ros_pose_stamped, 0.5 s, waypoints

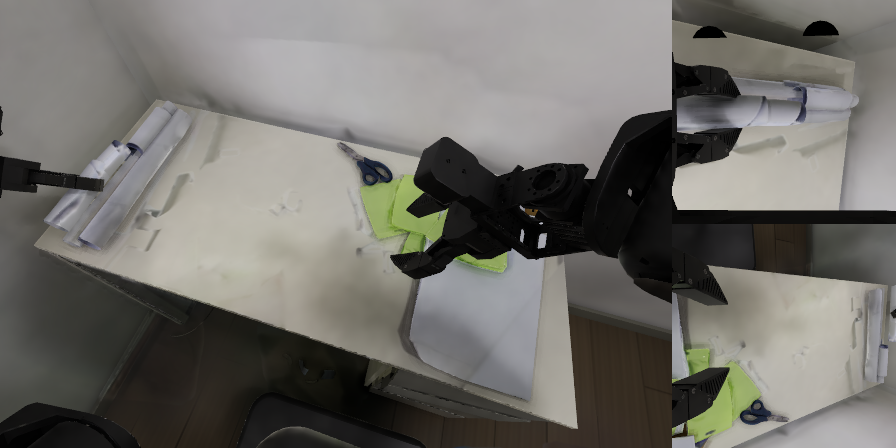R 409 -5 235, 16 49 -86, 99 -8 13, 79. L 405 663 118, 53 -11 -84, 0 -99 14, 36. Camera 143 28 701, 48 14 -87, 29 -96 0
right_pose: {position: {x: 0.4088, y: -0.0051, z: 0.2352}, orientation: {x: -0.697, y: -0.666, z: -0.235, w: 0.128}}
right_gripper: {position: 0.0794}
left_pose: {position: {x: 0.4054, y: 0.6626, z: 0.1177}, orientation: {x: 0.959, y: 0.019, z: 0.275, w: 0.065}}
left_gripper: {position: 0.0362}

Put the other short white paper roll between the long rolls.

right_pose: {position: {x: 0.4087, y: -0.0049, z: 0.2352}, orientation: {x: -0.697, y: -0.665, z: -0.234, w: 0.128}}
right_gripper: {position: 0.0801}
left_pose: {position: {x: 0.3952, y: 0.6841, z: 0.0946}, orientation: {x: 0.960, y: 0.025, z: 0.271, w: 0.065}}
left_gripper: {position: 0.0321}
